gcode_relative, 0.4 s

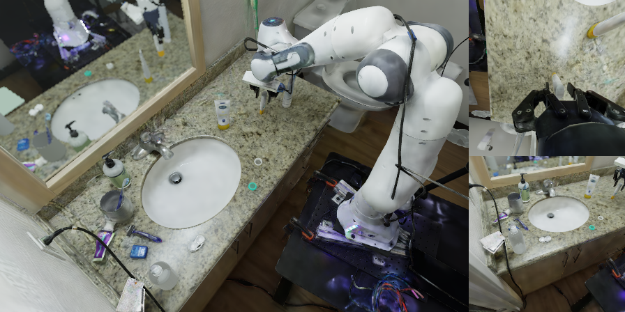R 525 -240 94, 0 0 -100, 100 8 0, 52. Camera 209 555 974, 27 -46 -85, -87 -50 0

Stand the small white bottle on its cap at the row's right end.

G91 G1 X0.3 Y0.0 Z0.3 A0.0 B0.0 C0.0 S47.7
